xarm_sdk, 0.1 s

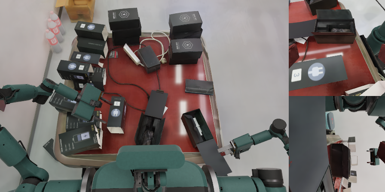R 188 -351 119, -29 93 -21, 5 24 97, 86. L 359 186 247, -20 -74 -64, -96 27 0, 86. Camera -38 11 1183, 46 0 -89, -2 -100 -1
right.set_servo_cartesian([188.0, -351.0, 118.7, 102.4, -6.4, -164.1])
right.set_gripper_position(845)
left.set_servo_cartesian([359.4, 186.4, 247.3, -179.8, -50.1, -105.6])
left.set_gripper_position(846)

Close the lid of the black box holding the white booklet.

right.set_servo_cartesian([194.1, -350.0, 130.3, 101.1, -13.1, -165.4])
right.set_gripper_position(850)
left.set_servo_cartesian([359.5, 186.3, 247.3, -179.8, -50.1, -105.6])
left.set_gripper_position(848)
